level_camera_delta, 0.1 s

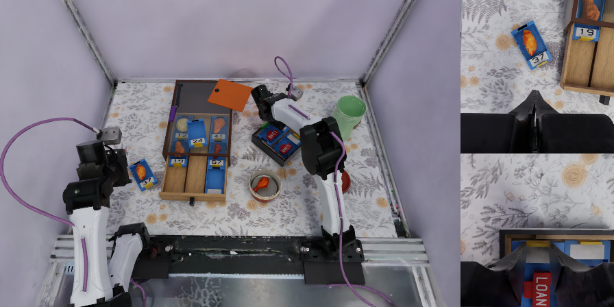R 190 905 656, 53 69 49, 70 -3 -71, 29. L -333 749 364, -6 71 70, 100 0 9, 0. Camera 966, -2 87 49, 100 2 0

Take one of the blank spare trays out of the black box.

R502435478501484501471 L500500500500500500500
